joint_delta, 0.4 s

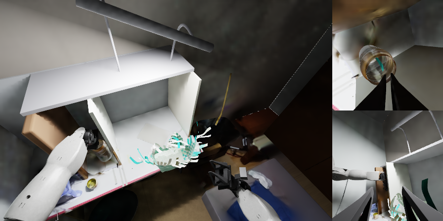R joints 11 -25 17 81 -66 33 82, 399 -139 314, 28 74 62, 96 -27 -11, 49. L joints 9 41 -17 -83 124 -14 -59, 601 463 205, 41 20 -89, 91 1 42, 8. Torso joints -60. Base. Camera 155 61 958, 67 -1 -74, -2 -100 0

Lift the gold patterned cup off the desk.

R500500500500500500500501 L460497532455506450535542 B500500500
